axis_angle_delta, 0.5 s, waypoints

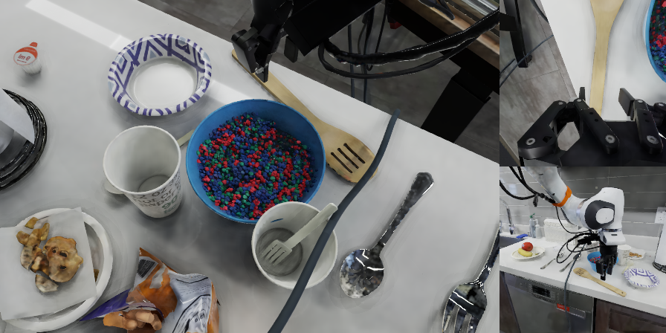R 549 -169 58, 0 -1 -100, 100 -3 0, 53. Camera 853 121 559, -30 -34 -89, -75 66 -1

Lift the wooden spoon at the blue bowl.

position: 0.3 -0.1 -5.3; rotation: 0.36 -0.34 -0.87 1.3; gripper: 5.3
